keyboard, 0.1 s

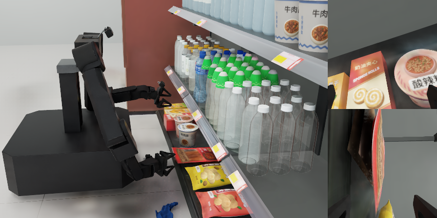R 44 841 1541, 80 6 60, 6 -100 1, 67. L 35 675 2009, 92 36 13, 1 30 -95, 99. Camera 892, 0 34 94, 100 0 0

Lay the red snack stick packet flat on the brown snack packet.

R> a2 s2 L> x1
